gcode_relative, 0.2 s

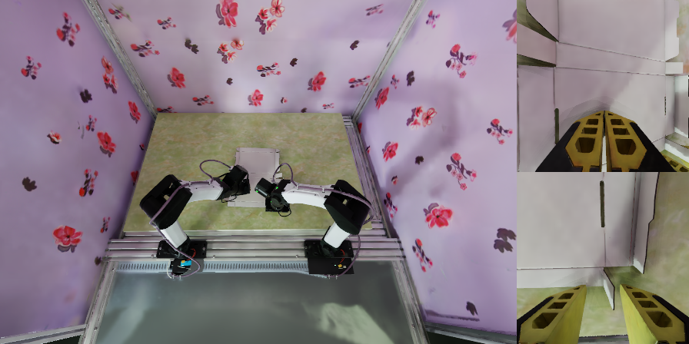R 182 -95 14, 16 -2 -99, -3 -100 1, 41. L 284 43 15, 42 -38 -83, -5 -92 39, 0. Camera -165 -5 951, 50 -1 -87, 0 -100 1

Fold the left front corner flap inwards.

T1 G91 G1 X-0.7 Y-0.1 Z0.4 A0.0 B0.0 C0.0 S39.7
T2 G91 G1 X-0.4 Y-0.2 Z0.0
